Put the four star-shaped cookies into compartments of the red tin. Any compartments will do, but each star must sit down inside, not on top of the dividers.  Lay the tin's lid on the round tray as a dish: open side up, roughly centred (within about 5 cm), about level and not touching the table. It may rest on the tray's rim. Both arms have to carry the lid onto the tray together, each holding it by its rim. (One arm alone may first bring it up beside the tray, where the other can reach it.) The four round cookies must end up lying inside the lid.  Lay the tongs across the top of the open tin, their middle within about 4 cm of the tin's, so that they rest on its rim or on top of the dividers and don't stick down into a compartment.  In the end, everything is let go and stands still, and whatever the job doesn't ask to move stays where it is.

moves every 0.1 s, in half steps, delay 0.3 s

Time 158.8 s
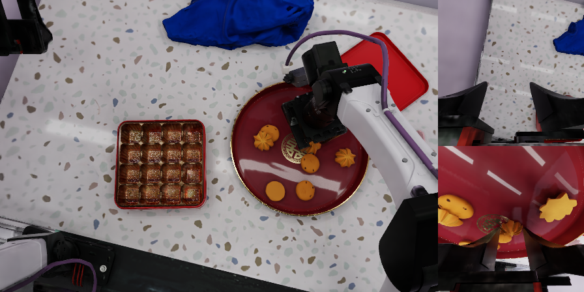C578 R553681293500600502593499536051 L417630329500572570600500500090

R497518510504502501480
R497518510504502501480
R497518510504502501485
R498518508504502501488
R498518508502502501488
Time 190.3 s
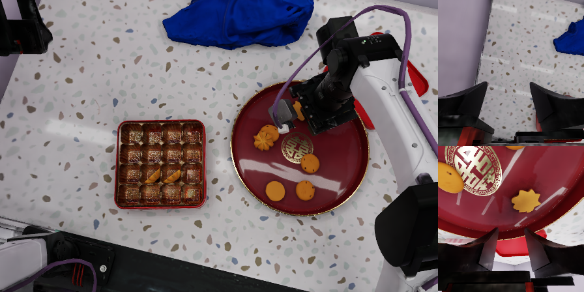C578 R561675310496600496458502591056 L417630329500572570600500500090

R448462501
R432462505
R430474502
R444486500
R464492502
R478498504
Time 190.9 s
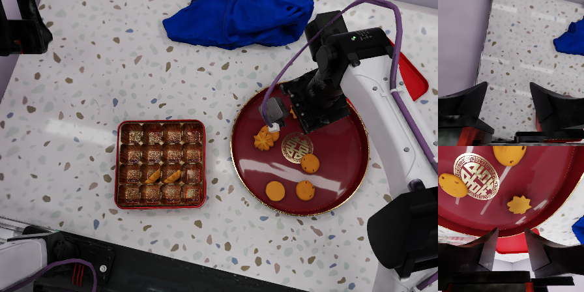C578 R553670310496600497456501590056 L417630329500572570600500500090

R484504506
R485508508
R483514507
R483518507
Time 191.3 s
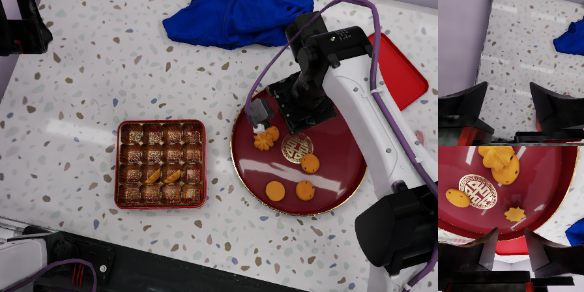C578 R549670309497600495457503590056 L417630329500572570600500500090

R483522509
R483522509
R484518512
R486512511
